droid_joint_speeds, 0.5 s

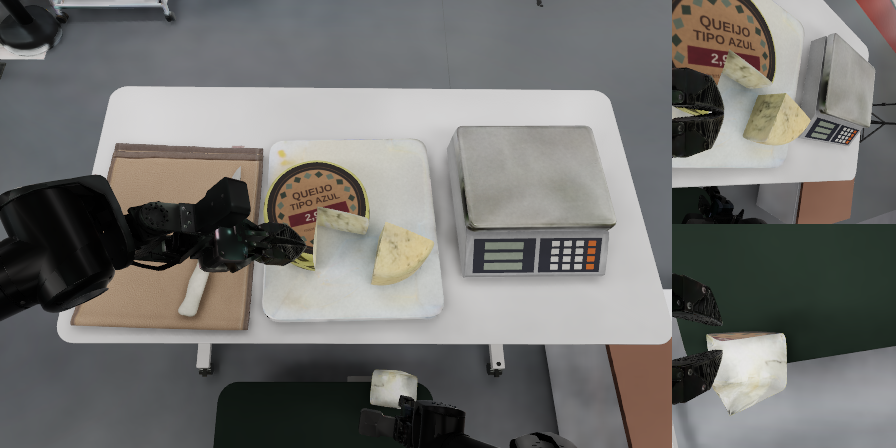R joints -14 -19 87 -48 -6 25 -2, 144 -187 -339, 16 5 -99, 98 -14 16, 26. L joints -65 65 -77 -124 56 36 -22, 401 49 186, 17 -72 -67, -97 -23 0, 0. Camera 170 -9 866, 37 0 -93, 2 -100 1

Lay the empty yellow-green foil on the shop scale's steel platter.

[-0.01, 0.31, -0.01, 0.69, 0.01, -0.38, 0.03, 0.73, 0.00, 0.00, 0.00, 0.00, 0.00, 0.00, 0.00, 1.00]
